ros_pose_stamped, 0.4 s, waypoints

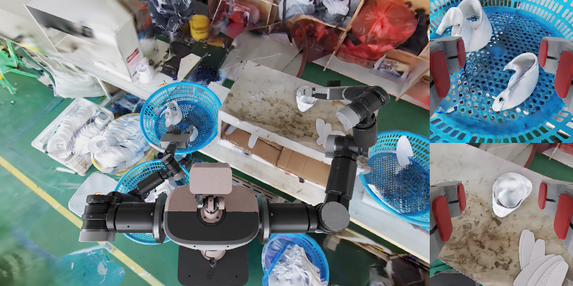R 545 -462 197, 67 0 -74, 0 -100 0, 106. L 628 198 -246, 79 -4 -61, -5 -100 -1, 106. Camera -165 -9 1028, 47 0 -88, 0 -100 0
right_pose: {position: {x: 0.5455, y: -0.4624, z: 0.1972}, orientation: {x: 0.933, y: 0.002, z: 0.360, w: 0.002}}
right_gripper: {position: 0.1060}
left_pose: {position: {x: 0.6275, y: 0.1979, z: -0.2464}, orientation: {x: 0.897, y: -0.026, z: 0.442, w: 0.008}}
left_gripper: {position: 0.1058}

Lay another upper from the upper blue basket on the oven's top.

right_pose: {position: {x: 0.5455, y: -0.4625, z: 0.1970}, orientation: {x: 0.933, y: 0.002, z: 0.360, w: 0.001}}
right_gripper: {position: 0.1055}
left_pose: {position: {x: 0.6256, y: 0.1943, z: -0.2595}, orientation: {x: 0.911, y: -0.097, z: 0.402, w: 0.018}}
left_gripper: {position: 0.1053}
